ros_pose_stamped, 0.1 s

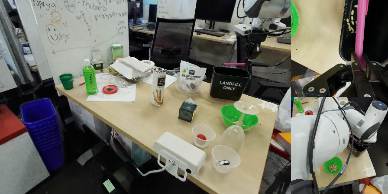R 553 -412 236, 1 0 -100, 67 -74 1, 11. Camera 258 521 527, 65 -55 -53, -63 -77 2
pose: {position: {x: 0.5531, y: -0.4117, z: 0.2356}, orientation: {x: 0.934, y: 0.358, z: 0.006, w: 0.001}}
gripper: {position: 0.0114}

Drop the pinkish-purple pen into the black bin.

pose: {position: {x: 0.5766, y: -0.4337, z: 0.2050}, orientation: {x: 0.947, y: 0.320, z: 0.010, w: -0.001}}
gripper: {position: 0.0003}
